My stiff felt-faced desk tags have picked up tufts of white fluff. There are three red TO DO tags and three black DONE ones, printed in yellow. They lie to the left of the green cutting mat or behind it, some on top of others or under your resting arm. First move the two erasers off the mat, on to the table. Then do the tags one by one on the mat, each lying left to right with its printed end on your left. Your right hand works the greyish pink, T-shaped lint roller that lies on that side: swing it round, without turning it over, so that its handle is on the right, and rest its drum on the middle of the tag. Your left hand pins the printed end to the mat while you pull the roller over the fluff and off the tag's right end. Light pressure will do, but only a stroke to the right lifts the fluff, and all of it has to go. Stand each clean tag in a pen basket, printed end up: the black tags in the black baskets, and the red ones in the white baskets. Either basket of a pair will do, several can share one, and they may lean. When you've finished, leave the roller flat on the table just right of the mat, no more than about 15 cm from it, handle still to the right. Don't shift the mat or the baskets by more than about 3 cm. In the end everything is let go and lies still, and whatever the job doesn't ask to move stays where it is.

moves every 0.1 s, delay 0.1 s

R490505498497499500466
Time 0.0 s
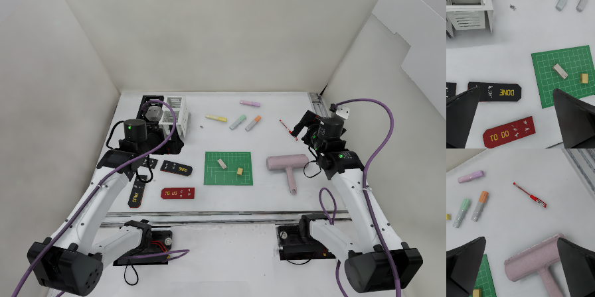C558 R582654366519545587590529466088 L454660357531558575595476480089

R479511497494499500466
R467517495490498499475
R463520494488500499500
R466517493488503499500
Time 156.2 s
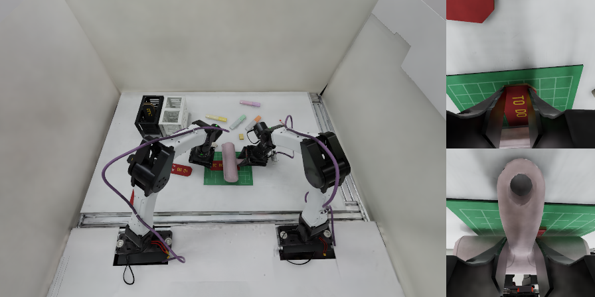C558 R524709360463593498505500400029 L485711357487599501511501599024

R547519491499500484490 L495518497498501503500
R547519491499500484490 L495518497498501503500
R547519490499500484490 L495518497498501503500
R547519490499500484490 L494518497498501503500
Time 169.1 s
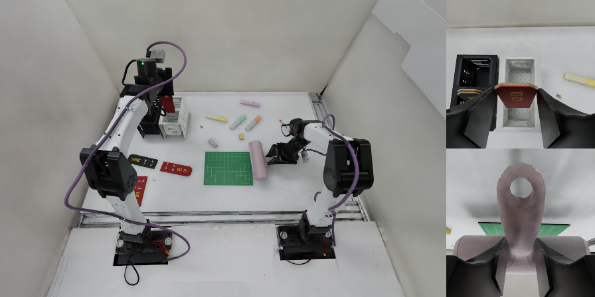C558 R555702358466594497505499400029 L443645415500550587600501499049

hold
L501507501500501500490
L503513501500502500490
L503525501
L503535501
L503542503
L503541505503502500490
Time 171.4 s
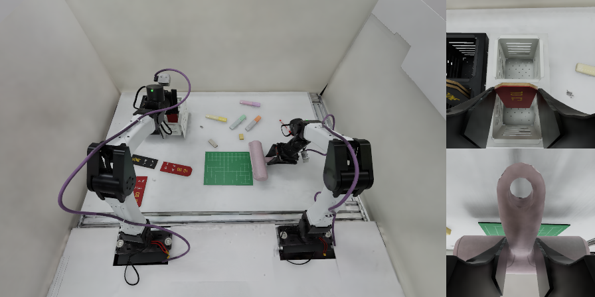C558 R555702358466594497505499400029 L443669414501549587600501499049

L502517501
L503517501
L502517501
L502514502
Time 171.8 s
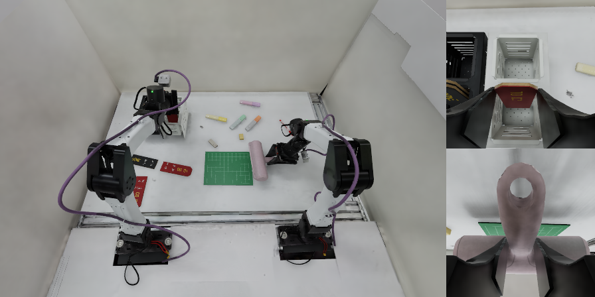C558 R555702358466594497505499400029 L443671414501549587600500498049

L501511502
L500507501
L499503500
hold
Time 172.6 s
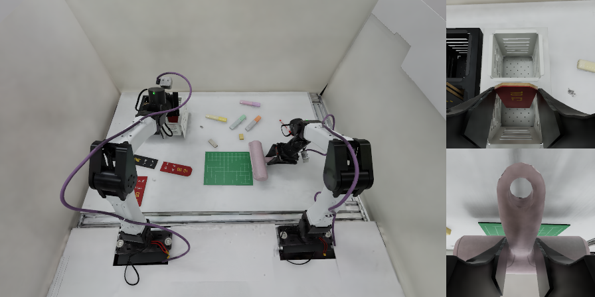C558 R555702358466594497505499400029 L443674415502550587600501497050

L500499500500500500515
hold
hold
hold
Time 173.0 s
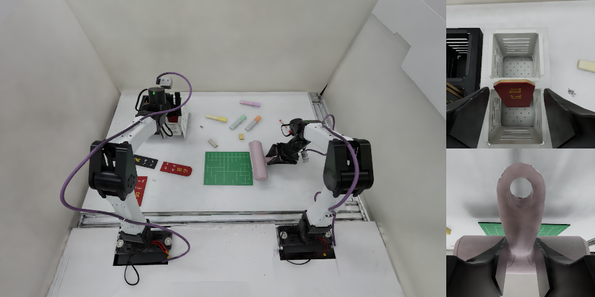C558 R555702358466594497505499400029 L443674415502550587600501497066

hold
L500492490500500500523
L500484481500500500523
L499473463500498500517
L498459449501497499500
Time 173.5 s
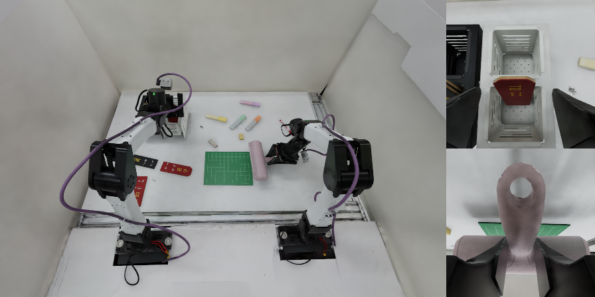C558 R555702358466594497505499400029 L443675413502551586600501497088

L499457445500489497500
L498463449497481496500
L497487452493474494500
L494511452488470494500
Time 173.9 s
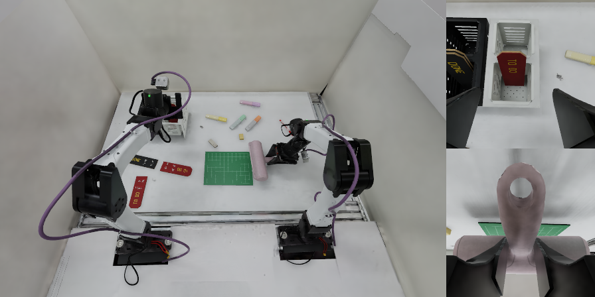C558 R555702358466594497505499400029 L446661399499549587600499502088

L491521452487467493500
L488523451488465493500
L487522452489464494500
L487523452490464494500
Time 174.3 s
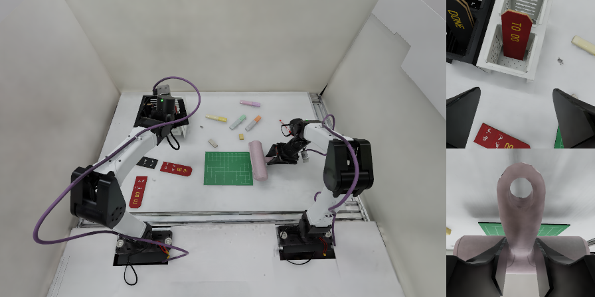C558 R555702358466594497505499400029 L448667388483559579597495526088

L487524453491464495500
L486525454491464495500
L486527456491464496500
L487530457490464497500
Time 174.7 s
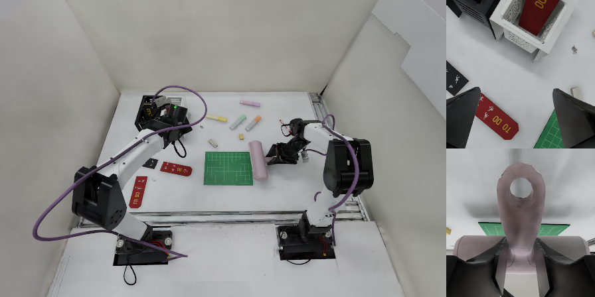C558 R555702358466594497505499400029 L449672378469567568587491548088

L488532460490464497500
L489530462491465498500
L489528464492465498500
L488527466492466499500
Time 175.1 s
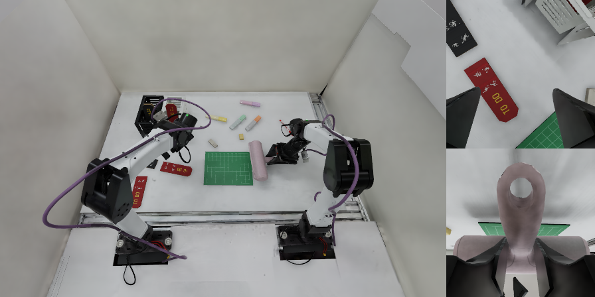C558 R555702358466594497505499400029 L449684367456577547567493574088

L488517474495474501500
L489516476495476501500
L492514478495479500500
L493516479494480500500
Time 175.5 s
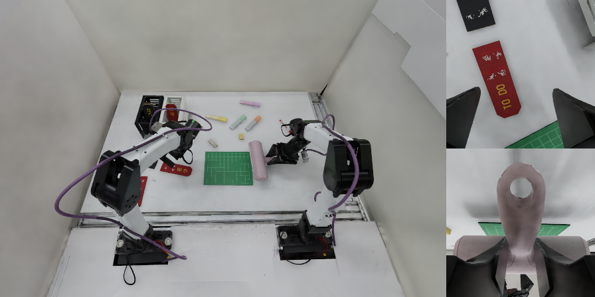C558 R555702358466594497505499400029 L449692361449580532547494588088

L494513481494484501500
L494510483494487501500
L494506485495488501500
L494506486495490502500
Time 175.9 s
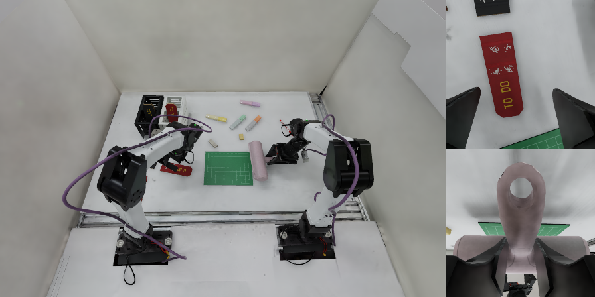C558 R555702358466594497505499400029 L449697358448583523535496594088

L493506486494490502500
L493506486494491503500
L492505486494491503500
L493504486494492503500
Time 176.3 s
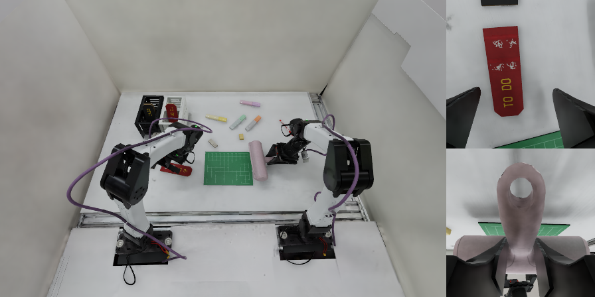C558 R555702358466594497505499400029 L449700357449584518528497596088

L492501487494494503500
L492499488495495504500
L491497489495497504500
L491496490495497505500
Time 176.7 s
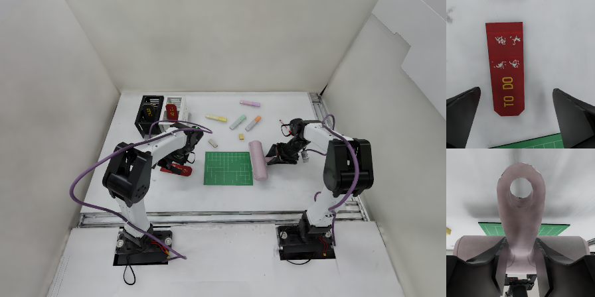C558 R555702358466594497505499400029 L450702356449585515524497597088

L491496490495498505500
L490496490495498505500
L490497490496498505500
L491497491496498504500
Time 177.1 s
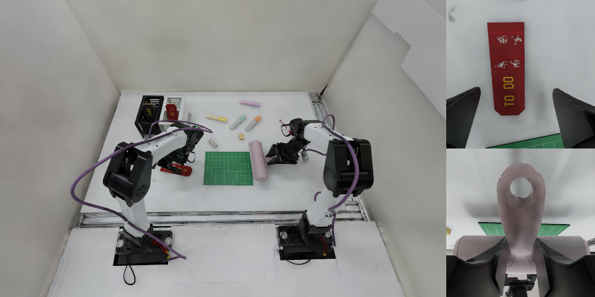C558 R555702358466594497505499400029 L450701355449585513523499597088

L493498493497499504500
L494498497499500503500
L496499499
L497499501
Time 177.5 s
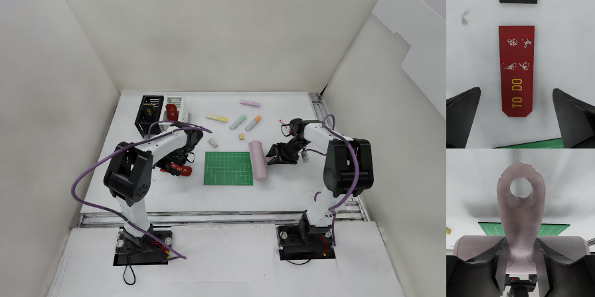C558 R555702358466594497505499400029 L449701353447584510522502598088

L498499501
hold
hold
hold
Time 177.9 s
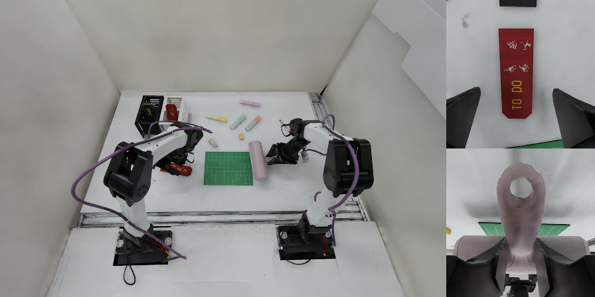C558 R555702358466594497505499400029 L448701354446583510522502598088

hold
L496507500500499500500
L492513500
L492514500
L494516502
L498515504
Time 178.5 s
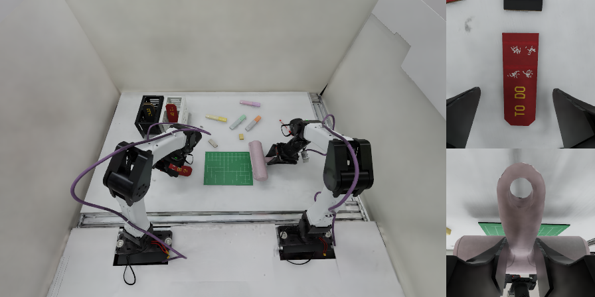C558 R555702358466594497505499400029 L446703353445583509520503598088

L499516504
L499516502
L498515502
L498514502
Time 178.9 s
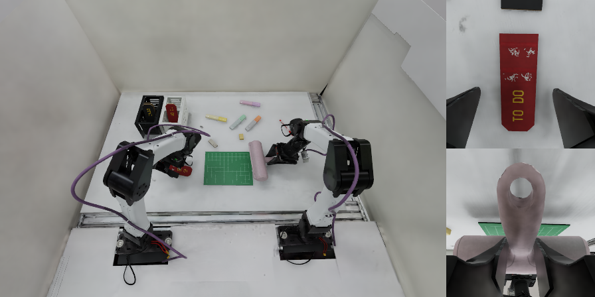C558 R555702358466594497505499400029 L446706353445583510520501598088

L499515502
L499515502
L499513501
L499510501
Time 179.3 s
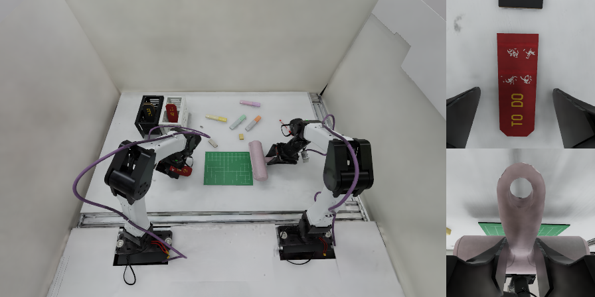C558 R555702358466594497505499400029 L446708353445583510520501598088

L499507501
L499506500
L498506500
L498506499
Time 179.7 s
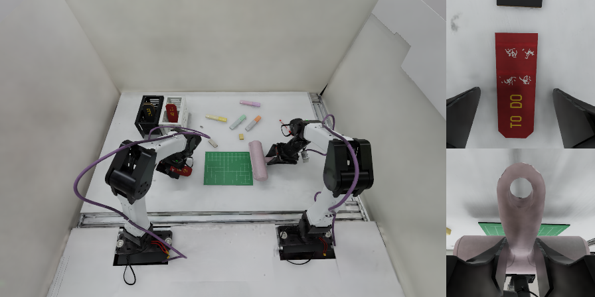C558 R555702358466594497505499400029 L446709354445583511520501598088

L498506500
L499504500
hold
hold
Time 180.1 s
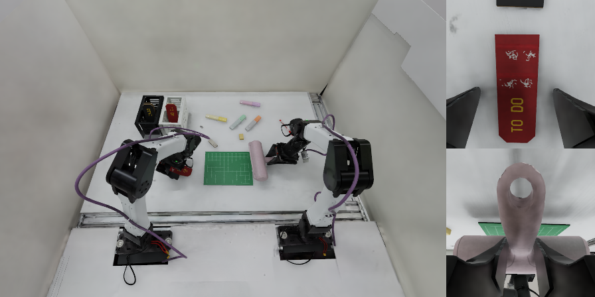C558 R555702358466594497505499400029 L445711353445583510521502598088

hold
hold
L500500499500499499460
L500500499500499499460
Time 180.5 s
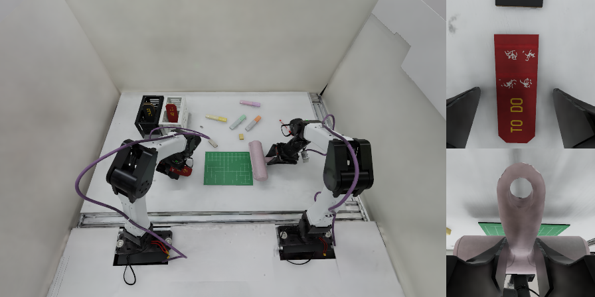C558 R555702358466594497505499400029 L445711354445583510521502598088

L500500499500499499462
L501499500500499499489
L501499500500499499491
L501499500500499499492
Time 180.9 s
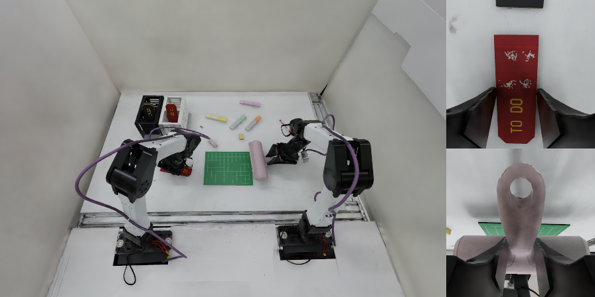C558 R555702358466594497505499400029 L445711353445583510521502598049

L501499500500500499492
L501491500
L501483500
L504478500500508499490
L506472502501516499490
L511469504502523499490
L514470504502528499490
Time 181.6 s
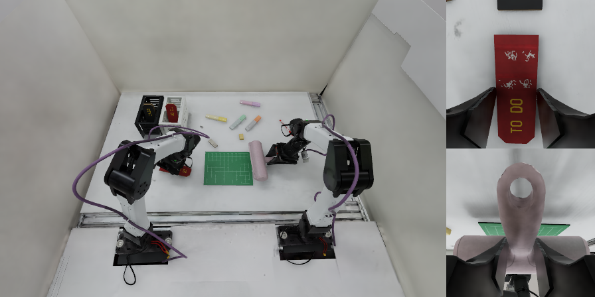C558 R555702358466594497505499400029 L445709353445583510524504597049

L517476504501530500490
L520481504501532501490
L522484506502532501490
L524485506503532500490
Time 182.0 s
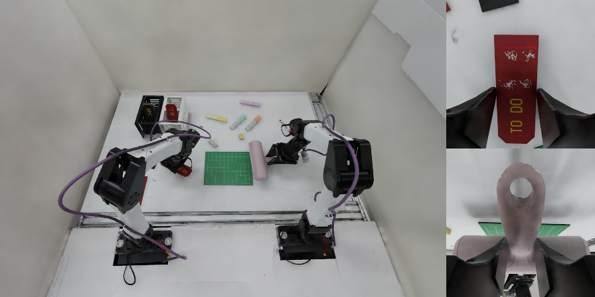C558 R555702358466594497505499400029 L448702353451584521546504589049

L525486508503532500490
L527486508504532499490
L529488508503533498490
L531490507503533497490
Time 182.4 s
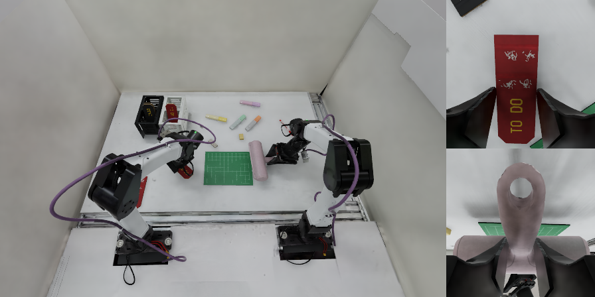C558 R555702358466594497505499400029 L453700354458584534571506570049

L533490508503533497490
L534491508504533496490
L535491508504533496490
L535491508504533496490
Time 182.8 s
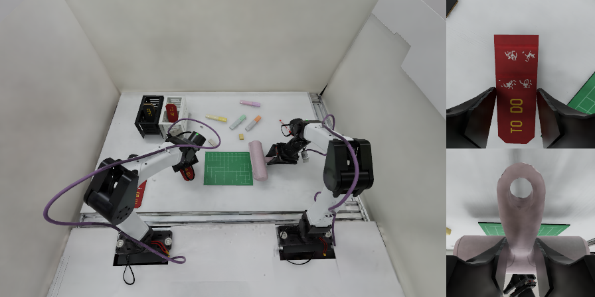C558 R555702358466594497505499400029 L459700354469585543587507548049

L536489509504533495490
L537489509504533495490
L537489508504534495490
L538489507505534494490
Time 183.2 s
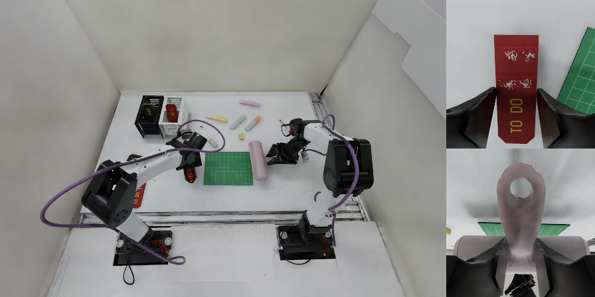C558 R555702358466594497505499400029 L464701354481586547596507526049

L538489507505534494490
L539488507505534494490
L540486508505534494490
L540487507505535494490
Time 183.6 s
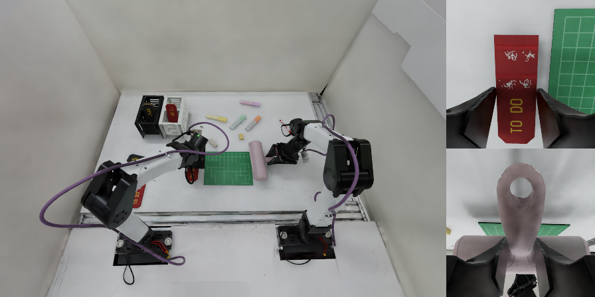C558 R555702358466594497505499400029 L471701355497587548600506496049

L541487507505535493490
L541487507505535493490
L542487508505535493490
L543488508505535493490
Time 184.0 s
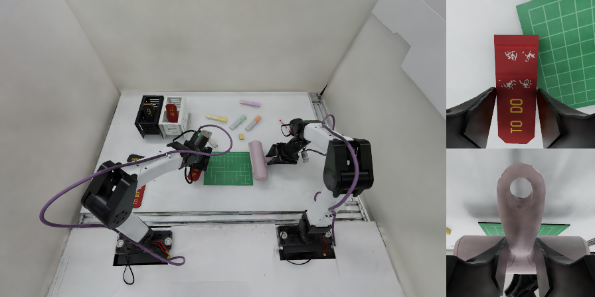C558 R555702358466594497505499400029 L476701354510588546596504472049

L544488510505535493490
L545487510505535493490
L545486510505535493490
L545486509505535492490
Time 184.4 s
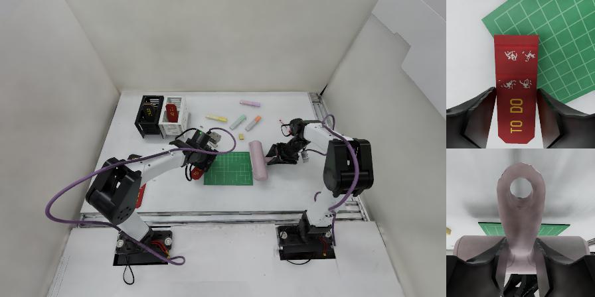C558 R555702358466594497505499400029 L483702355524589539583502444049

L544487506505535492490
L543488503504536493490
L542489502503536493490
L542490501503536493490
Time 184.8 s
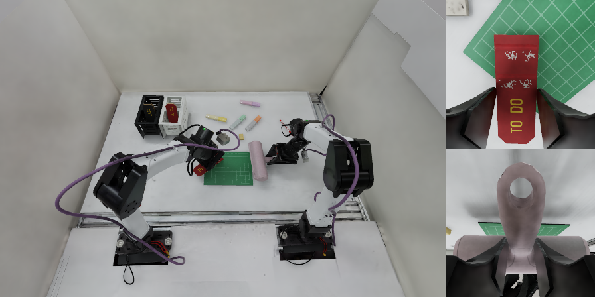C558 R555702358466594497505499400029 L489701356535588533567501426049

L541491499502536493490
L540493497502536494490
L540493497502536494490
L540494496501536493490
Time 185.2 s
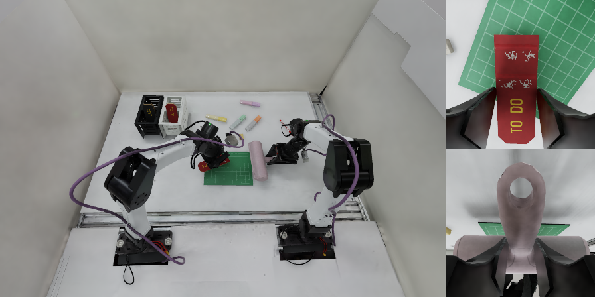C558 R555702358466594497505499400029 L496702357543588521544500410049

L538496495501536493490
L536498494500535493490
L529500492500527493490
L524501492500520493490
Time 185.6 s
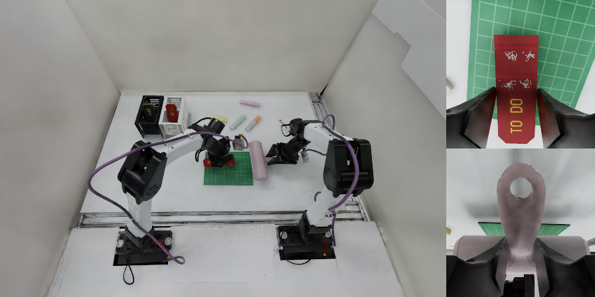C558 R555702358466594497505499400029 L503704358548588506515499401049

L519502491500513493490
L519502494501509493490
L519504495500507493490
L518506495500506493490
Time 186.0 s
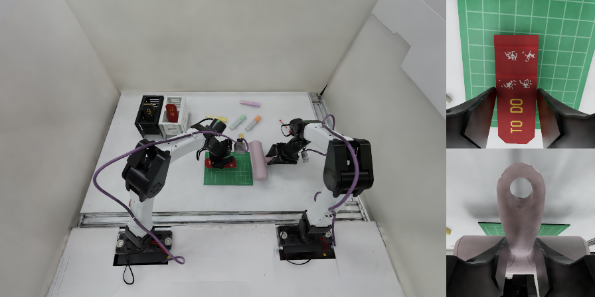C558 R555702358466594497505499400029 L504705357548588501506498400049

L518505494500506493490
L518505494500506493490
L519504495500506493490
L519505496500506493490
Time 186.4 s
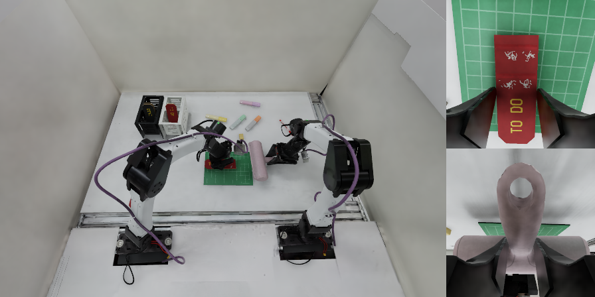C558 R555702358466594497505499400029 L504708357548588501506498400049

L518507495500506493490
L518505495500506493490
L517504494500505494490
L516504493499505494490
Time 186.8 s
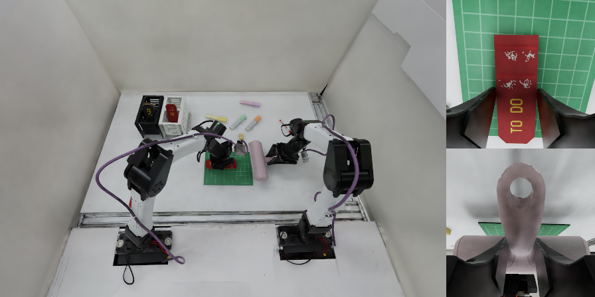C558 R555702358466594497505499400029 L505709358549587501505499400049

L515503493499505495490
L515503493499505495490
L515503493499505495490
L513503493499505495490
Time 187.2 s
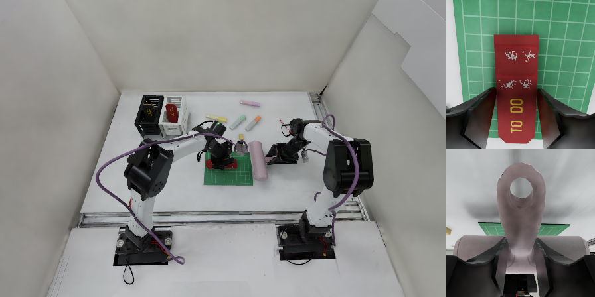C558 R555702358466594497505499400029 L505709358550587502505499400049

L510502493499504496490
L505500495499502498490
L502499498
hold
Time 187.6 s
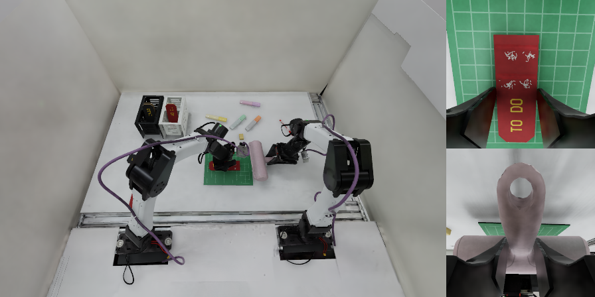C558 R555702358466594497505499400029 L508710356553585499501499400049

hold
hold
L500498500500500500520
L500498500500500500520
L499492500500500500517
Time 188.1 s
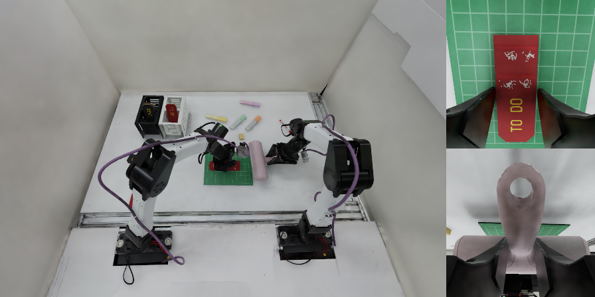C558 R555702358466594497505499400029 L509710356553584499500498400059

L499485502
L492475503501498506500
L485465504501497512500
L479467506503496519460
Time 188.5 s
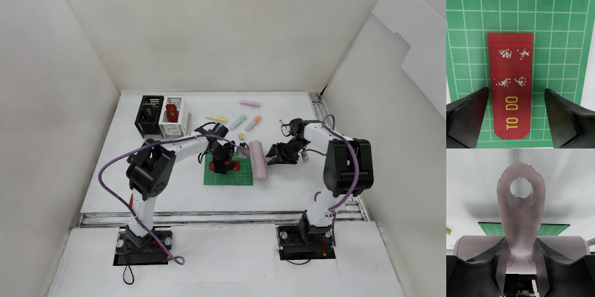C558 R555702358466594497505499400029 L508708354552586496500495400068

L473477506504496525460
L466490503503495529467
L462499502502494532494
L459502503501494533500
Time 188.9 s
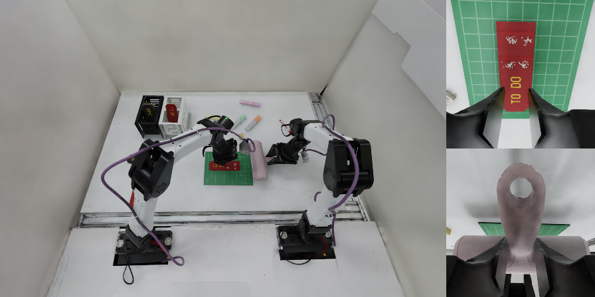C558 R555702358466594497505499400029 L505701356537593498502497400026

L459499504502493533500
L459495505503493533500
L459493504504493533500
L459493503504493534500
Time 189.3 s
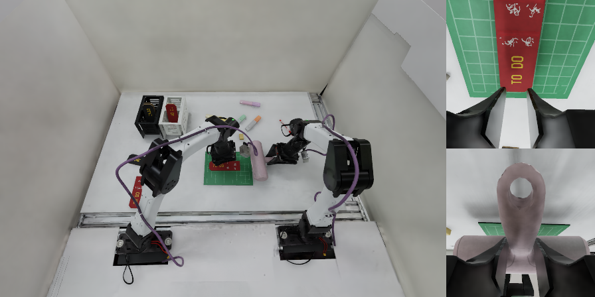C558 R555702358466594497505499400029 L498703356511599498505497400025

L459493503504493534500
L466491503505471526500
L473490503508448517500
L480488503512429511500
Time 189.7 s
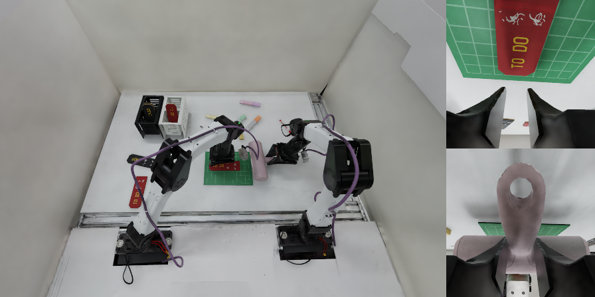C558 R555702358466594497505499400029 L491705356487599498516500401025

L484487504515419507500
L484489506516413506500
L485492506516411505500
L488493506516410505500
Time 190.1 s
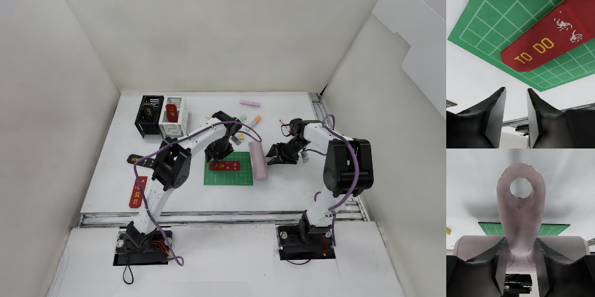C558 R555702358466594497505499400029 L490703355485599496568508427025

L490492506517410505500
R490500500 L490491506517409505500
R480499499 L491486509520409504500
R467499500 L492480514523413504500
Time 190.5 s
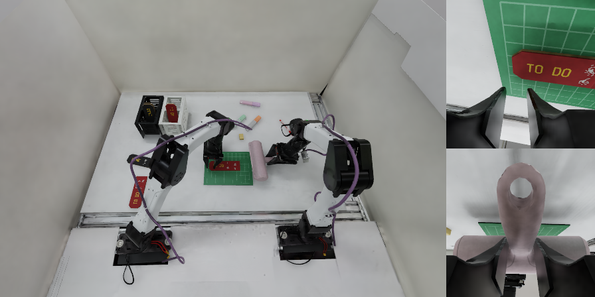C558 R555702358466594497505499400029 L489707354483598490599517499025

R456498500 L493478517524418503500
R459498502 L493480519521431503500
R459497505501504500490 L492484518519434504500
R459496508502505500490 L490486518518434504500
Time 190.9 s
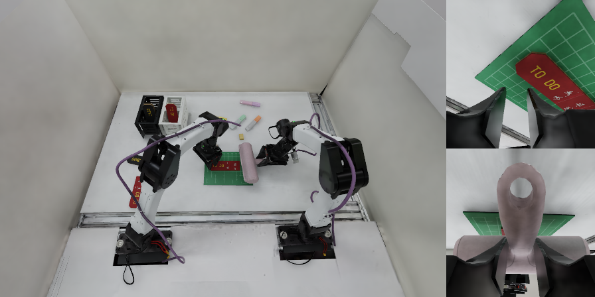C558 R544702356467594494509497400029 L489705353486599491572516568025

R460496509502504500490 L488487516517439504500
R459497511503504500490 L488490515515456504500
R463499512502504500490 L489492516513472503500
R467501512503504500490 L490495515511484503500
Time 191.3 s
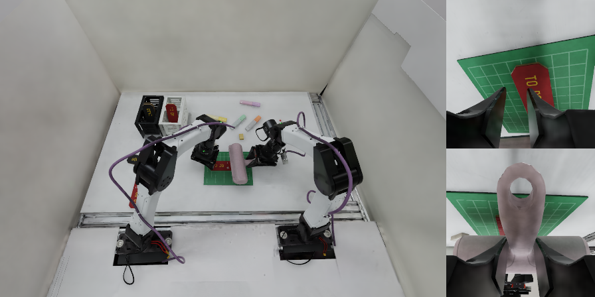C558 R531702355467594494508496400029 L489706354487599492524511597025

R477500512503504500490 L489494513509491504500
R481501512503504500490 L489493511509494504500
R483501512503503500490 L489494511508496504500
R482503512504502500490 L488496509507497504500
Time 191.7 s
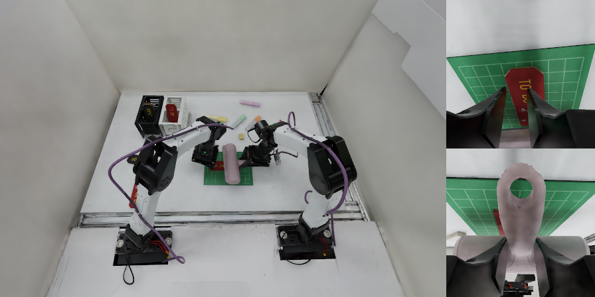C558 R525703355467594493506495400029 L489708355488599494516508598025

R482503510504501500490 L488494509507498504500
R484502510504502500490 L488494509507498504500
R486501511504502500490 L488494509507498504500
R486501511504502500490 L488495509507498505500
